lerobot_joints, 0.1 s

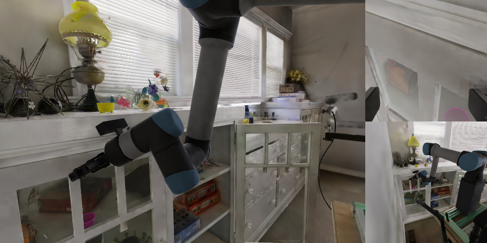R joints -167 -11 89 -229 -80 -6, 701 341 238, 80 36 -48, 41 -91 0, 85. Camera 193 554 421, 61 -79 -11, -79 -61 -2
{"j1.pos": -167.2, "j2.pos": -11.1, "j3.pos": 89.3, "j4.pos": -229.3, "j5.pos": -80.0, "j6.pos": -5.6, "grip.pos": 100}

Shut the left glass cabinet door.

{"j1.pos": -167.6, "j2.pos": -10.9, "j3.pos": 88.8, "j4.pos": -228.9, "j5.pos": -79.3, "j6.pos": -6.0, "grip.pos": 100}
